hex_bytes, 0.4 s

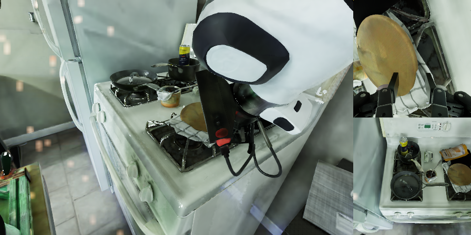R 131 261 380, -9 82 57, 14 58 -80, 42. Camera 341, 2 53 85, 100 -4 0

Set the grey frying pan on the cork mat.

7F88007F8800800800878
